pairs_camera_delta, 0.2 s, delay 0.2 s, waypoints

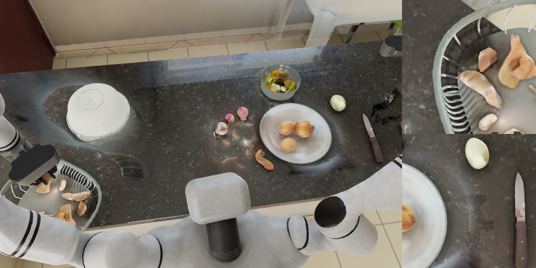R 488 -34 863, 1 52 85, 100 -1 0, 20. L -407 117 846, 0 49 87, -71 61 -35, 20. Camera 883, 0 -52 -85

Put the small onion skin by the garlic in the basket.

R: position x=+0 y=-1 z=+0 rotation rx=+0.2 ry=-0.2 rz=+0.0 grip=+1 | L: position x=-60 y=+23 z=-6 rotation rx=+3.4 ry=+0.2 rz=-0.8 grip=-20
